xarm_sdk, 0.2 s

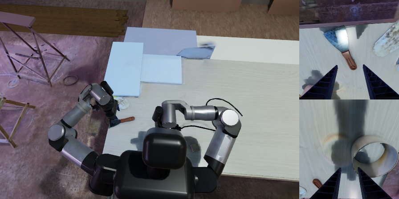R 256 -1 151, 0 10 -100, -100 -7 0, 37. L 381 261 140, 8 -15 -99, 100 -1 9, 58. Camera -112 16 1140, 53 4 -85, 8 -100 1
right.set_servo_cartesian([256.3, -1.4, 150.8, -179.8, 5.7, -85.7])
right.set_gripper_position(305)
left.set_servo_cartesian([380.6, 261.2, 140.2, 175.0, 8.4, 88.9])
left.set_gripper_position(481)

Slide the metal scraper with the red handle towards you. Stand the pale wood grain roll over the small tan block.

right.set_servo_cartesian([256.4, -1.2, 150.8, -179.8, 5.7, -85.7])
right.set_gripper_position(299)
left.set_servo_cartesian([371.3, 256.1, 131.8, 177.8, 16.0, 102.1])
left.set_gripper_position(346)
